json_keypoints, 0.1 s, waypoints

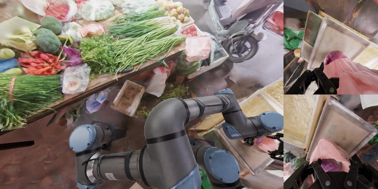R 118 -665 -1, 13 35 -93, -94 35 0, 80. L 149 -574 3, -15 -39 -91, 93 -36 0, 79. Camera 89 5 766, 27 11 -96, 16 -98 -6
{"right": {"points": [102.4, -707.9, 110.3, 164.8, -682.9, -1.0, 71.2, -647.7, -0.6]}, "left": {"points": [166.7, -527.0, 111.8, 195.3, -591.7, 3.0, 102.9, -556.6, 2.8]}}

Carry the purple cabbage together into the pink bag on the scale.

{"right": {"points": [102.0, -710.7, 110.3, 167.3, -687.4, -1.4, 66.5, -650.1, -0.8]}, "left": {"points": [169.9, -523.4, 111.9, 202.4, -589.4, 2.9, 101.8, -551.7, 3.0]}}
